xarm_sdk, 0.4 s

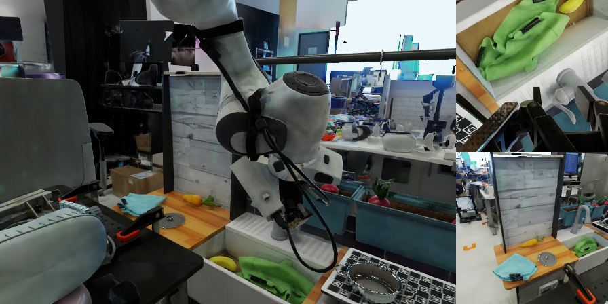R 552 -314 144, 37 28 -89, 33 85 40, 40. Camera 23 -598 459, 74 62 -26, 64 -77 0
arm.set_servo_cartesian([552.2, -313.5, 143.9, 155.7, 12.9, 153.2])
arm.set_gripper_position(401)

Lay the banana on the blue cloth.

arm.set_servo_cartesian([511.2, -220.2, 125.5, 167.3, 3.1, 129.0])
arm.set_gripper_position(399)
